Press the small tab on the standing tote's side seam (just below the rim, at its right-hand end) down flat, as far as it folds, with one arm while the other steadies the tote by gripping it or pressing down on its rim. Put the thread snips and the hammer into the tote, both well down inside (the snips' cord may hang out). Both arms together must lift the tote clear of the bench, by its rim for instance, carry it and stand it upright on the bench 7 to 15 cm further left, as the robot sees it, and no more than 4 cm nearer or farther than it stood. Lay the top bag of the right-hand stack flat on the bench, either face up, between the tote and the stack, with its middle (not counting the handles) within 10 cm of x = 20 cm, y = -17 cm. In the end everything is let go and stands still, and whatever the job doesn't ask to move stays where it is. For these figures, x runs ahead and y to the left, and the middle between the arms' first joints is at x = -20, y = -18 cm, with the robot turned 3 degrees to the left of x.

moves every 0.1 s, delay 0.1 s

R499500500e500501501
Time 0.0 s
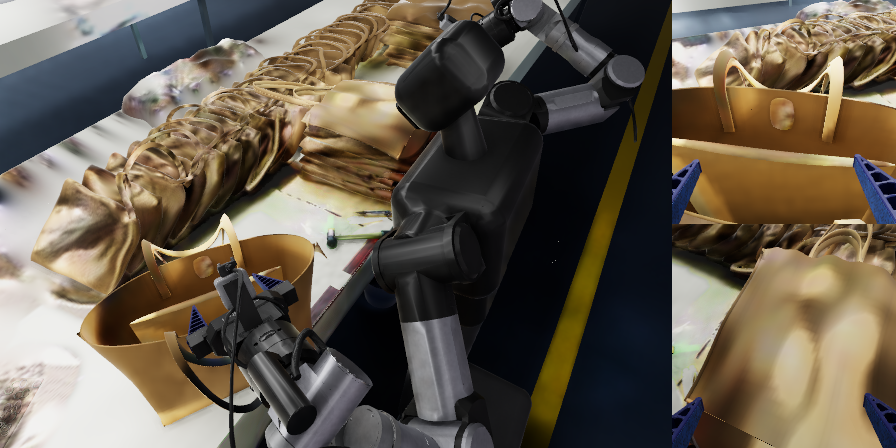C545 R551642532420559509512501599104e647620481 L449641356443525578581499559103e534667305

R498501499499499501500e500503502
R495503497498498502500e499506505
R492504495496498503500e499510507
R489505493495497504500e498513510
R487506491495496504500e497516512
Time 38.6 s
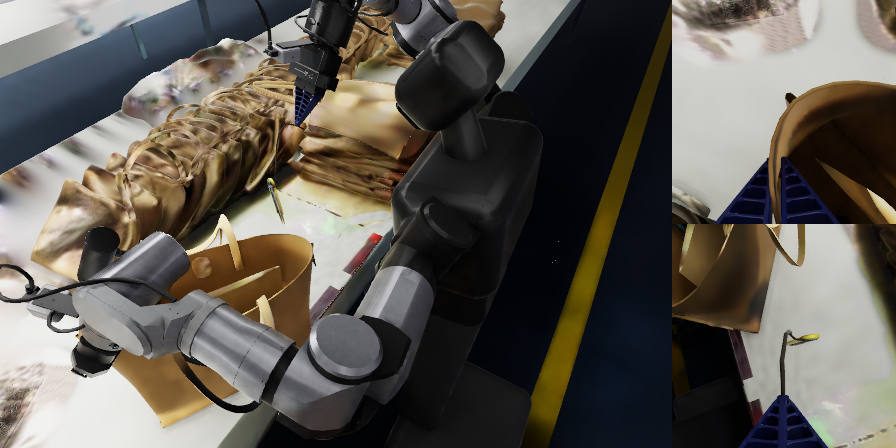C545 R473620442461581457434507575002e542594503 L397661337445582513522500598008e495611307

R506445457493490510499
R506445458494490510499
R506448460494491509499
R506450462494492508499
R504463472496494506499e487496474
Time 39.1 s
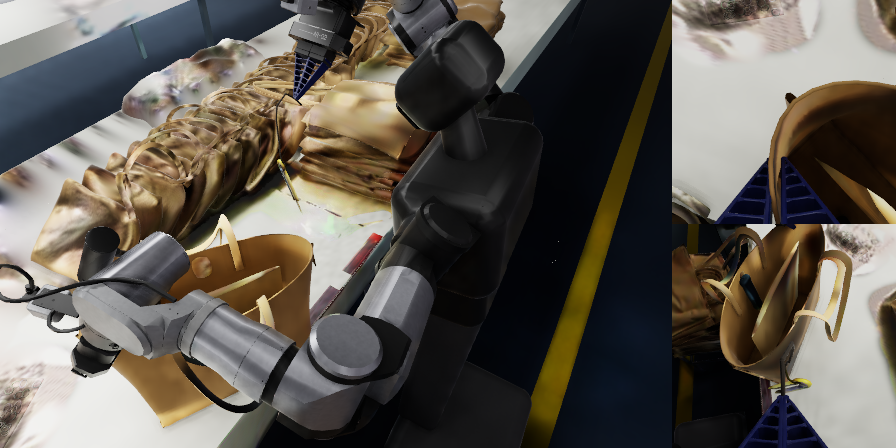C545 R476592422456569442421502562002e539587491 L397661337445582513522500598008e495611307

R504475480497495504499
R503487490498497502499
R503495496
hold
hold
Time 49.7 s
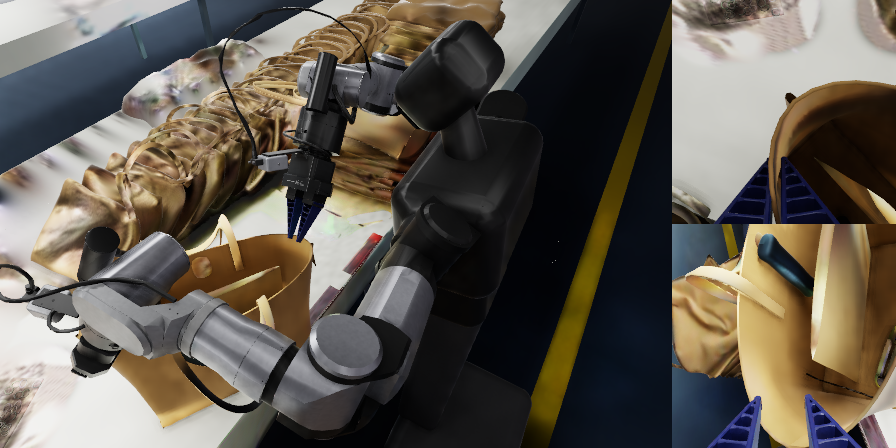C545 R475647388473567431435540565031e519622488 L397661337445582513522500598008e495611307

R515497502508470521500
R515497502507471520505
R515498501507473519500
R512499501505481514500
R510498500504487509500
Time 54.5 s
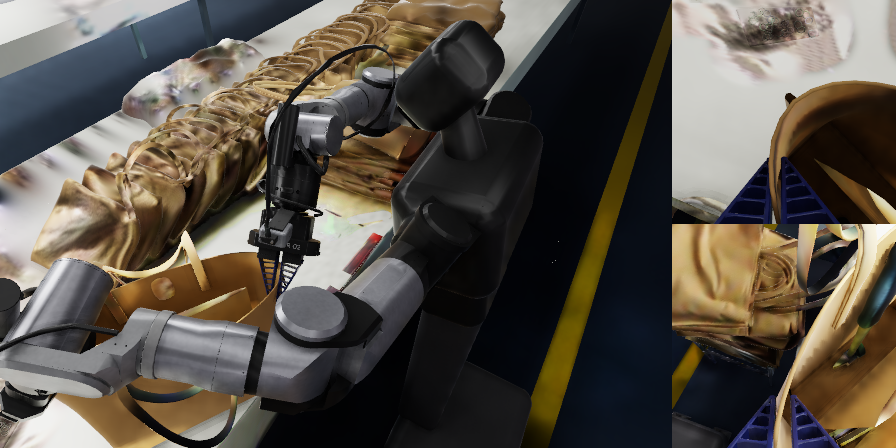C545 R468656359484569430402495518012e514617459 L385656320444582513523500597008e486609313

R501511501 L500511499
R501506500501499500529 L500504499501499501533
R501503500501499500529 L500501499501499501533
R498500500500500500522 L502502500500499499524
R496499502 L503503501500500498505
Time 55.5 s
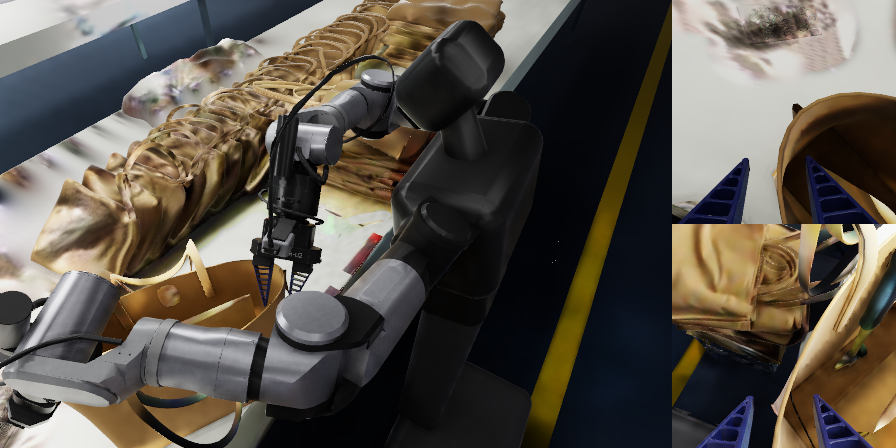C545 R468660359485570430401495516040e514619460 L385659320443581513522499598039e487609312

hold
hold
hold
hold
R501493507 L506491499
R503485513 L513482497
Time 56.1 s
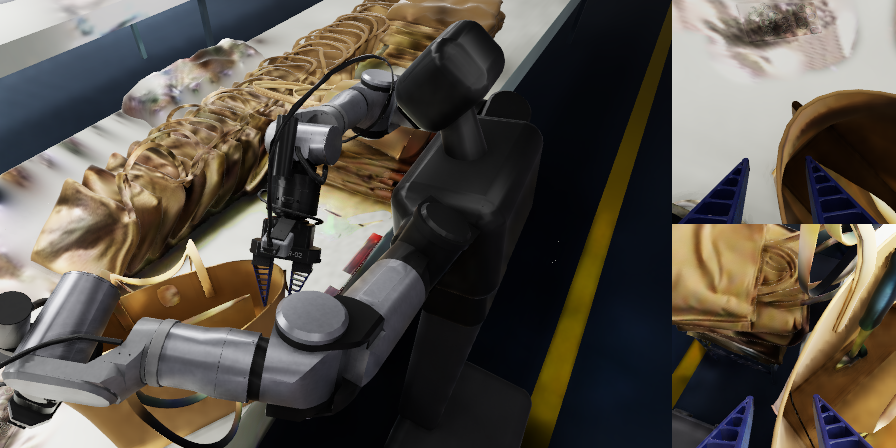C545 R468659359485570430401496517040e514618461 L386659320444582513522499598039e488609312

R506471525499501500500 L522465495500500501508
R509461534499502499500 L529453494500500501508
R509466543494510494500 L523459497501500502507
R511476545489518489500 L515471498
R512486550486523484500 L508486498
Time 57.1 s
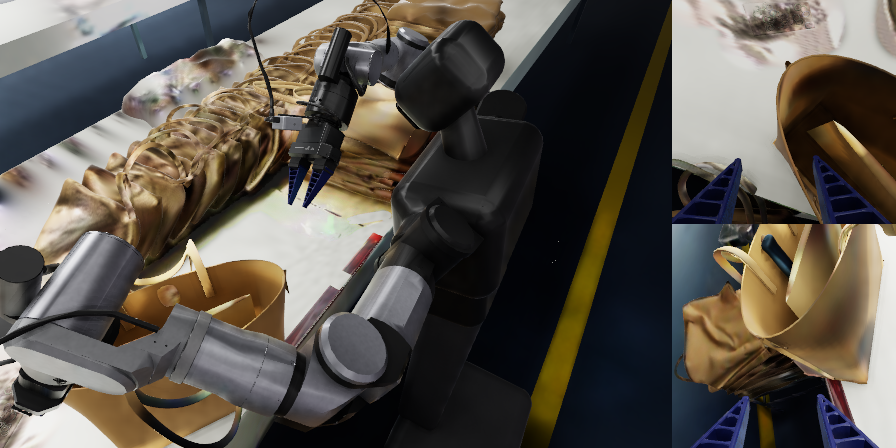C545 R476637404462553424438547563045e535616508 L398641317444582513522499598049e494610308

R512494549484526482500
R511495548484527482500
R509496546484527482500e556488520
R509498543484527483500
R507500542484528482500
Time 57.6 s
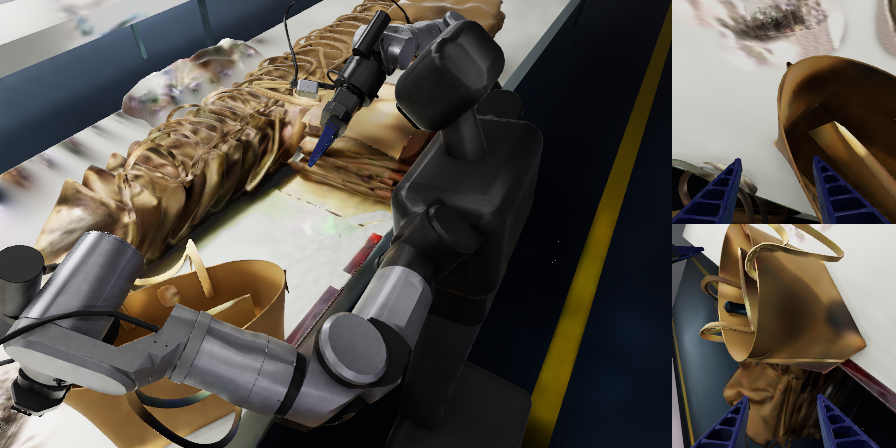C545 R480633430442547434494579561045e563613524 L398640317444582513521499598049e494610308

R508501540484527482500
R508501540484527482500
R508501539484528482500
R507500539485528482500
R507500540485527482500
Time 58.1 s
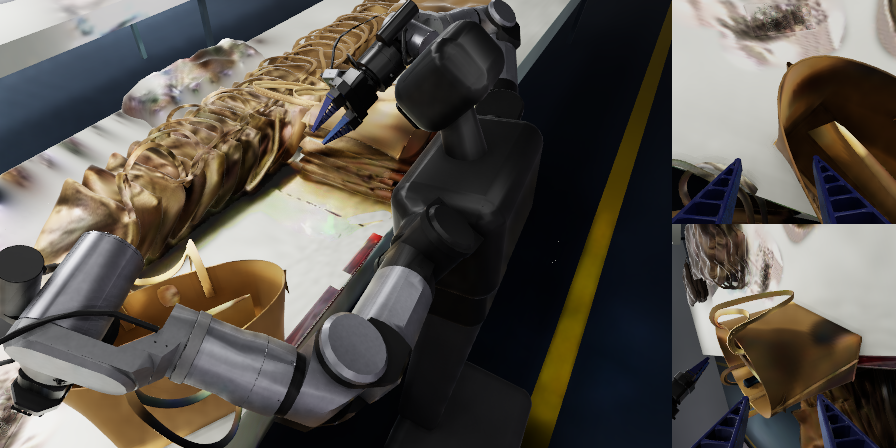C545 R483633451429552453548585522045e585606525 L398640317444582513521499598049e494610308

R507499540485526483500
R507499540486525484500
R505498530490518489500
R503498520493512493500
R501500510496506496500
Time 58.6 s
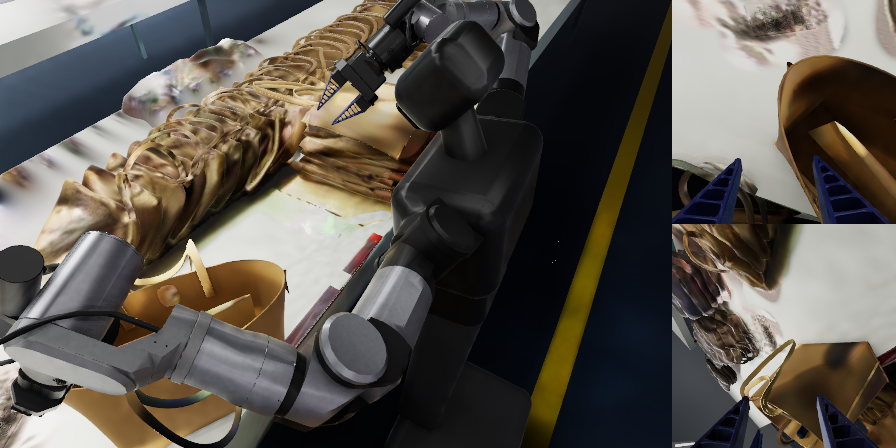C545 R486633470428563470570568478045e595604523 L398640317444582513521499598049e494610308

R500500503
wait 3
Re499500500
R500500500499500499500e498501501
R499500499497501498500e496502502
R498500500494503497500e494504503
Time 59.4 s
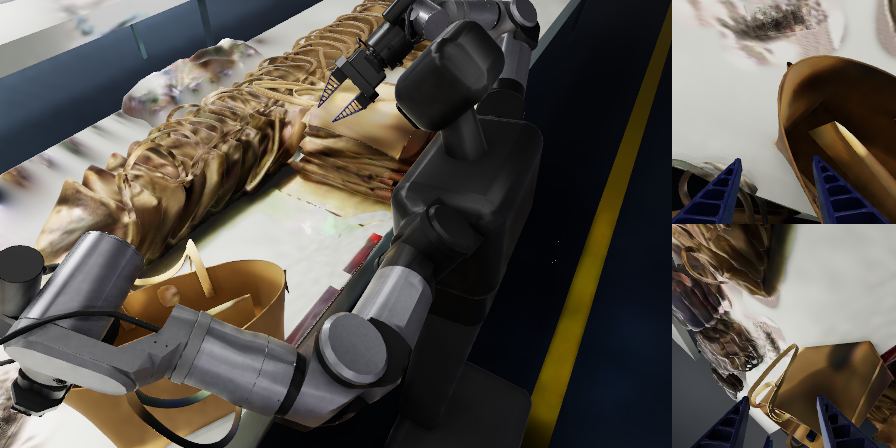C545 R486632472429564470571565473045e595604523 L398640317444582513521499598049e494610308

R498501500493503495500e493505504
R498500500491504494500e492507504
R498499501489505494500e492510505
R498499502488506494500e492513506
R498498503486506493500e492515506
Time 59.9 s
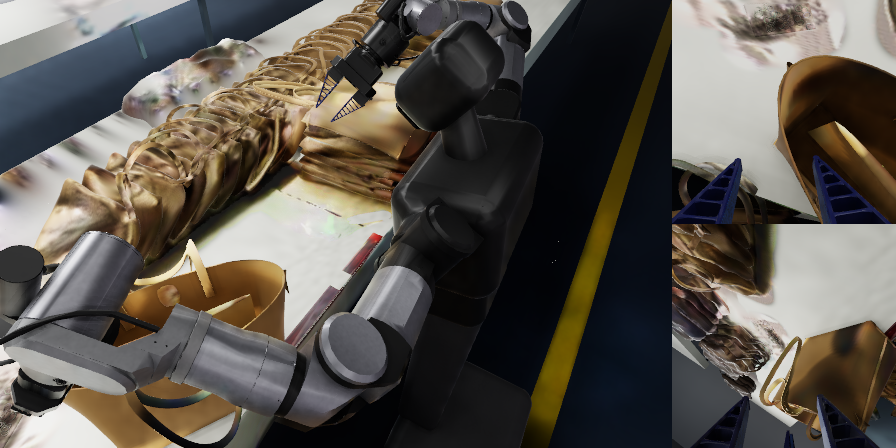C545 R486633472433566465574553458045e591608525 L398640317444582513521499598049e494610308

R498497505484507492500e492518506
R499496509481509492500e494521506
R500495512480509492500e497524506
R502495517478510491500e498526505
R503495521476512491500e502529504
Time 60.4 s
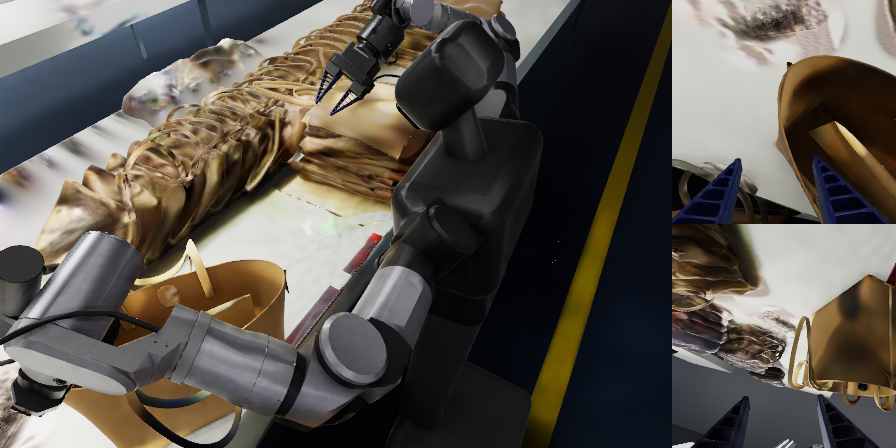C545 R485631476438563454572523435045e588618528 L398640317444582513521499598049e494610308

R505496527475513490500e505531503
R509497533474514490500e509532501
R513498540473515491500e514534499
R517500545473516491500e518534496
R522503550472518490500e522532493
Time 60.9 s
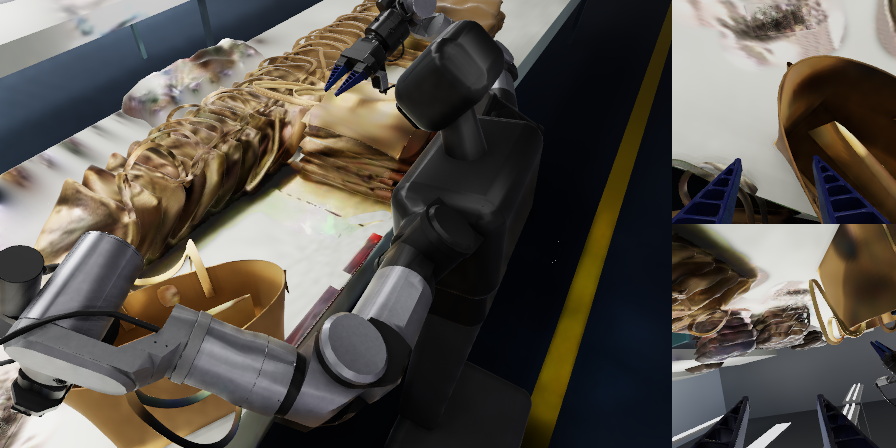C545 R490630492435550442553475419045e593634528 L398640317444582513521499598049e494610308

R529506554472518491500e527530490
R536509557473519492500e530529486
R543511557473520492500e533526483
R550512555474521492500e535521480
R556513554475521493500e537517477
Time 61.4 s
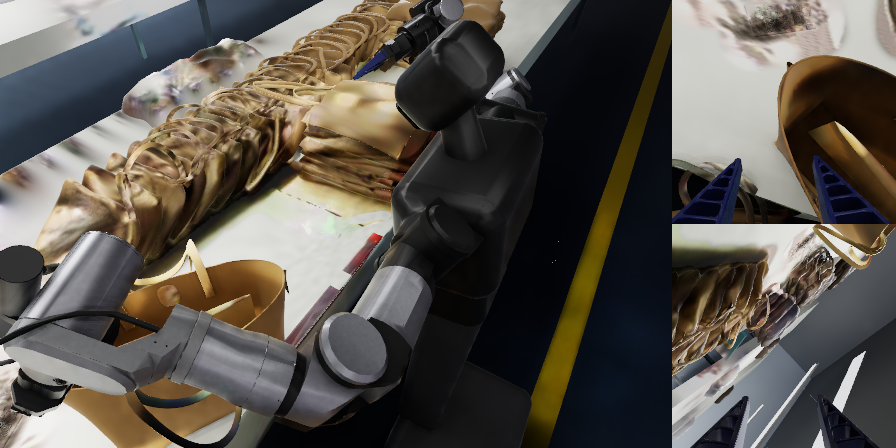C545 R508634519423533446518429431045e607649522 L398640317444582513521499598049e494610308

R562513549477521494500e537512475
R566513543479521494500e537509473
R568510536481521495500e535504472
R569507530483520495500e533500471
R569504523485519495500e530496472
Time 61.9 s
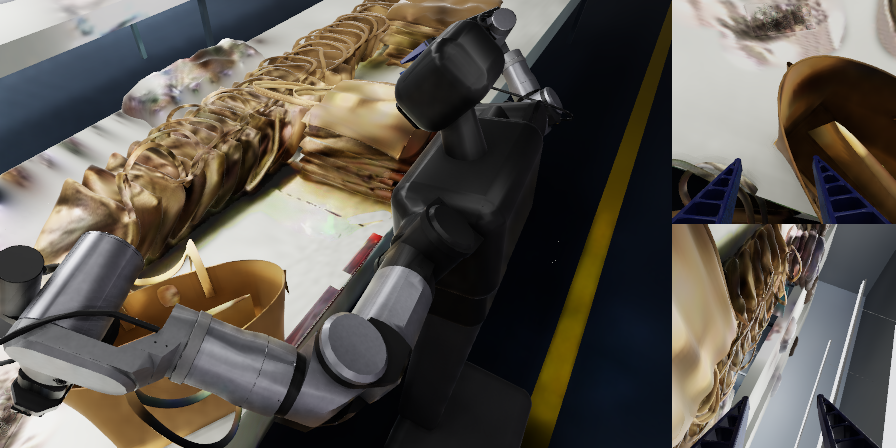C545 R540640541410525465488407464045e625654509 L398640317444582513521499598049e494610308

R566501517487518496500e528494472
R561498512489516497500e525492473
R555496507491515497500e521490475
R548495503492513497500e518491477
R541494500494511498500e514491481
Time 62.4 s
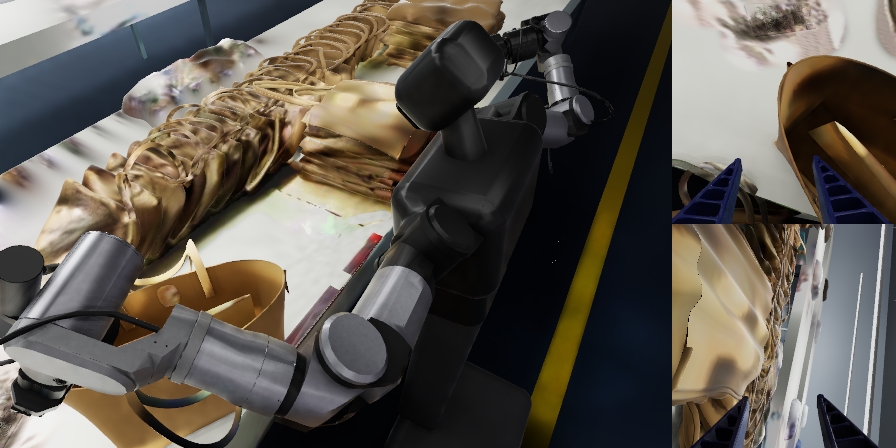C545 R571640548404526487475404490045e638651496 L398640317444582513521499598049e494610308

R532494500496509499500e511492484
R524495499497506499500e508494489
R514497499498504499500e504496494
R506499500e502498496
R503500500
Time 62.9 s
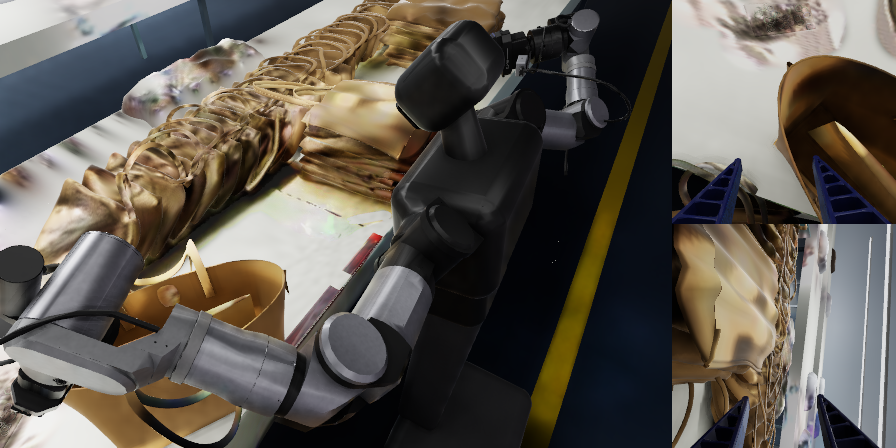C545 R583638548404527496473404499045e642648490 L398640317444582513521499598049e494610308

R502500499
hold
hold
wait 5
R497509502500499501500
R495518504500498502500
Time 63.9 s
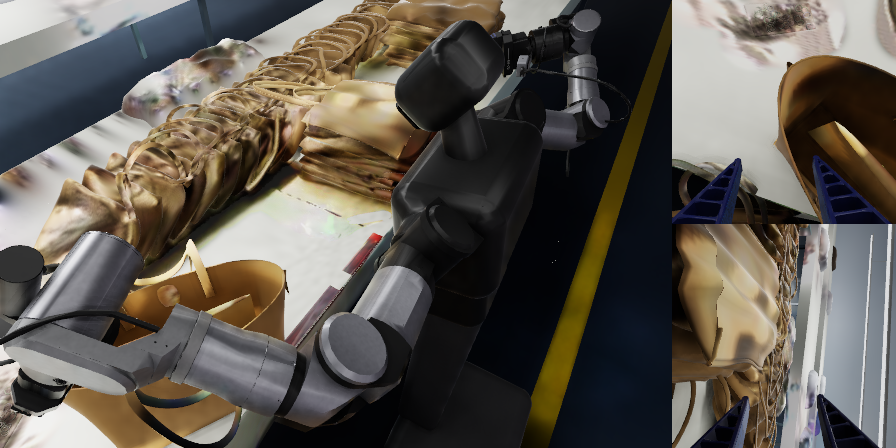C545 R583639548404527497473404499045e642649489 L398640317444582513521499598049e494610308

R489536509499497504500
R484549512499496505500e492517504
R473545508499497504500e494516499
R464537503
R461523498
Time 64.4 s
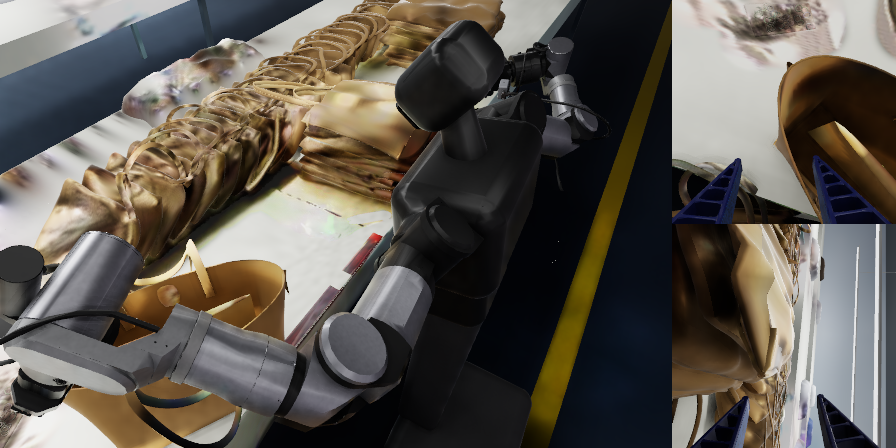C545 R574658552403522493479402498045e639656490 L398640317444582513521499598049e494610308

R462514496
R471508496
R478505496
R489502499500500501460
R496501499500500501460
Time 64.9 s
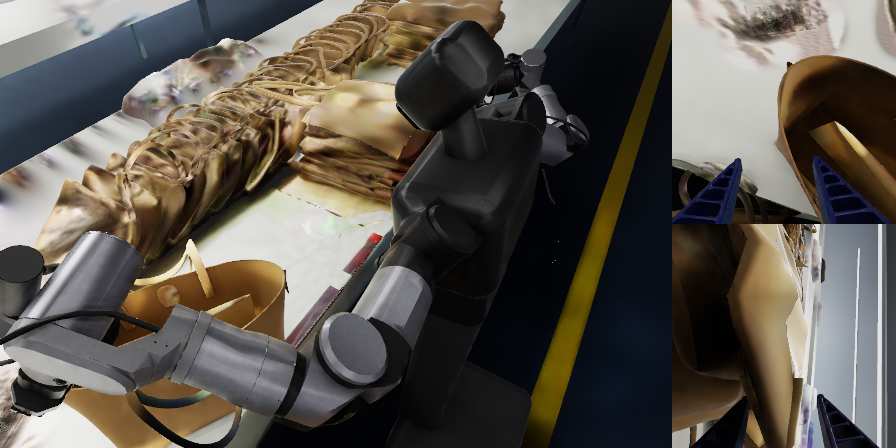C545 R560663551403521492479402498038e636662489 L398640317444582513521499598049e494610308

R499501500499500500470
R499500501500500500482
R499499501500500500482
R499499501500500500483
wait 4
R500489500
R500479500
R496469494
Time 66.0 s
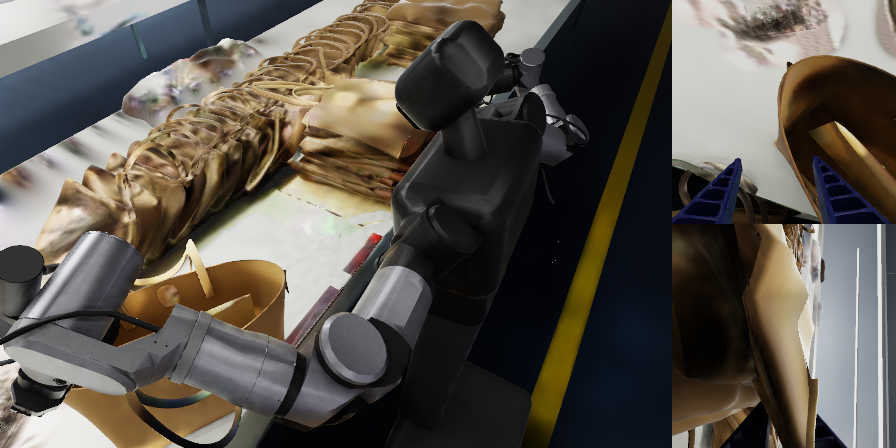C545 R559661551403521492479402499018e636663489 L398640317444582513521499598049e494610308

R491466489500500502490
R477476473501499506490
R465489460501499508490
R459497451500499508490
R458497451500499508490
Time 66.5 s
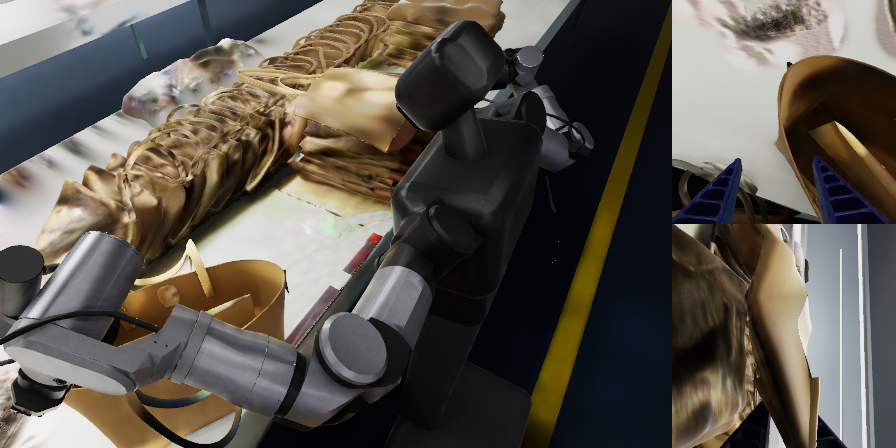C545 R548651539401513493487401499018e637665483 L398640317444582513521499598049e494610308

R469498461500499506490
R479498473500499504490
R490499488
R497499495
hold
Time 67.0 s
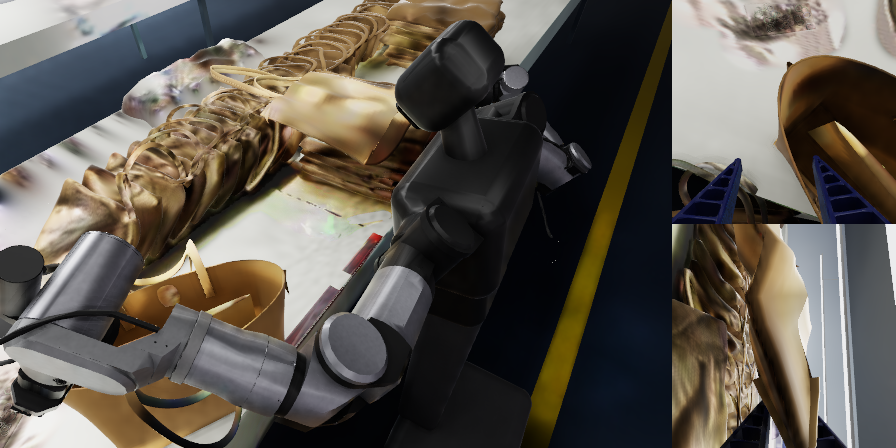C545 R536651525401506491494400499018e635673473 L398640317444582513521499598049e494610308

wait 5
R494502493500500501490
R488505486500500502490
R477511472499499503490
R468514462499499504490
R462516452500499505490
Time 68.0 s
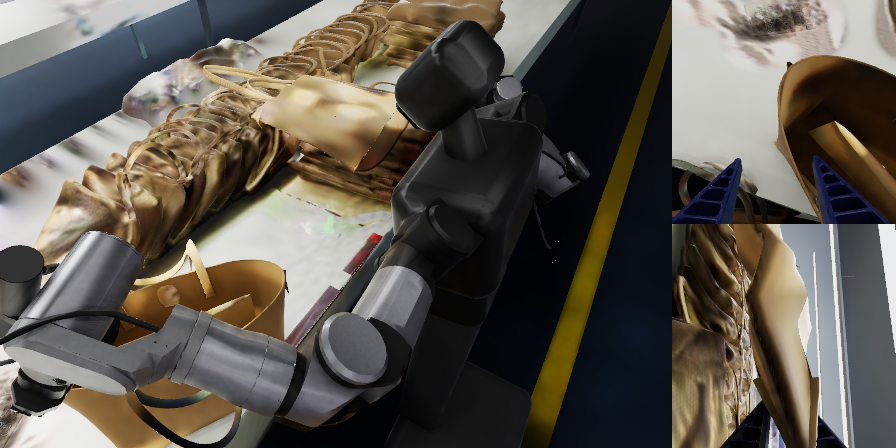C545 R530654517400502492498400500018e633677466 L398640317444582513521499598049e494610308

R460517449500499505490
R461519448499498505490
R462520448498498505490e492502465
R464523448497499504490e496495467
R467527447496498502490
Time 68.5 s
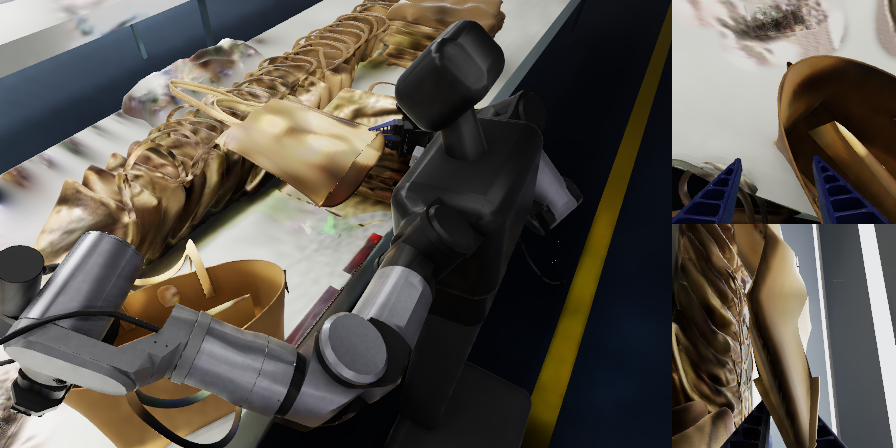C545 R510665493400495493505400500018e626683448 L398640317444582513521499598049e494610308

R472532452495499499490
R485520473497499499490e504494491 Le500500500
R487523475496499498490e509493501
R489540474496499492490
R494551474494498488490
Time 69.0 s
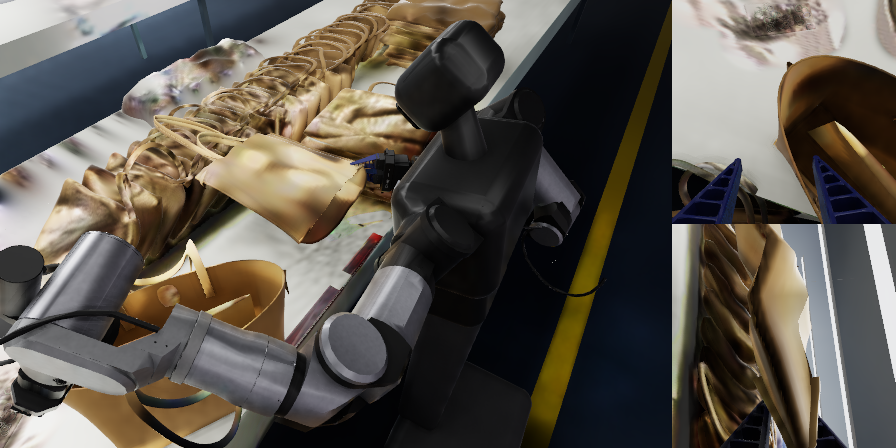C545 R499680475400498493502400506018e625681438 L398640317444582513521499598049e494610308

R499550486494500490490e509496509
R501549490494500492490e510498518
R502547492496499493490
R502542495496499496490
R500530497498499498490e500505514
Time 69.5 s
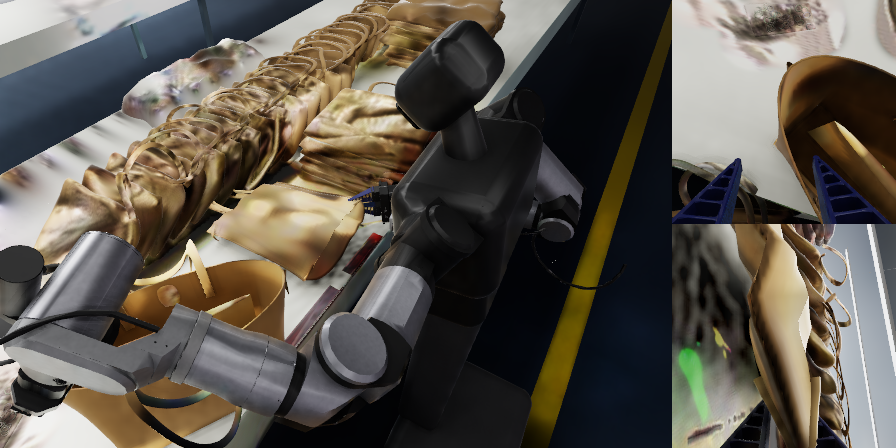C545 R500705470401513493486402515018e628679441 L398640317444582513521499598049e494610308

R499521497e502504517
R500512495500498499533
R500504496499499500535
R499501497500499500526
R500501497501499500507
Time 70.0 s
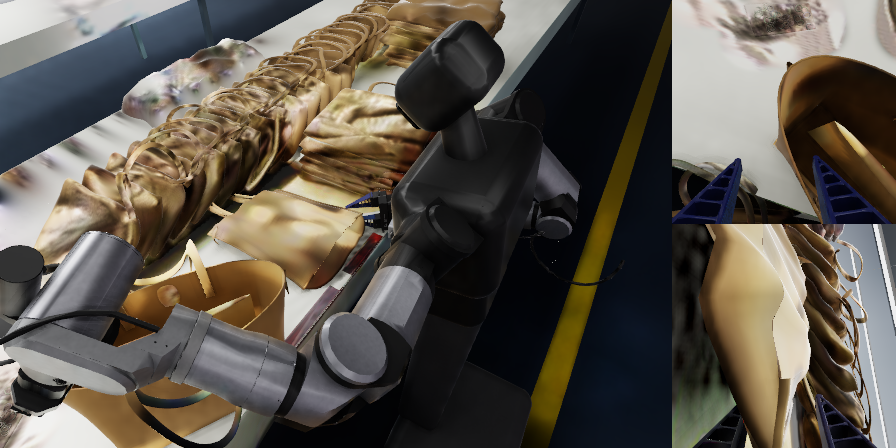C545 R500713470401514493485403517046e627681444 L398640317444582513521499598049e494610308

R500500497
R500500497
R500501498
hold
hold
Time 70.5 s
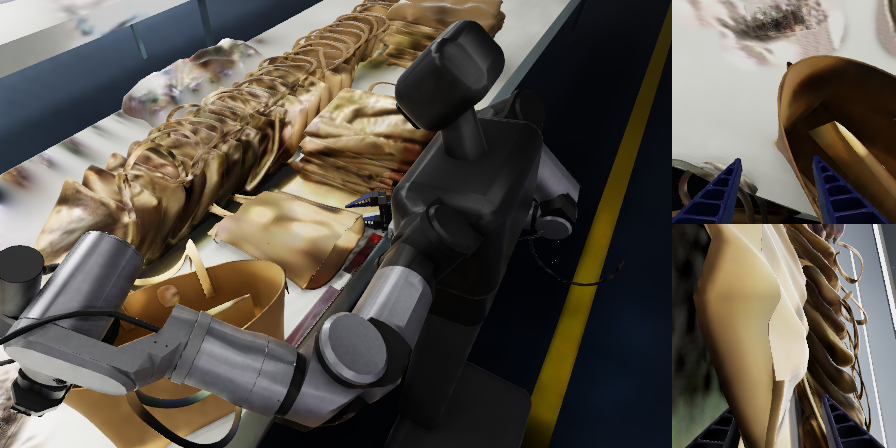C545 R500713470401514492485402516050e627681444 L398640317444582513521499598049e494610308

hold
hold
R508499500
R516498501
R528497504e519481500
R536495505e523475499
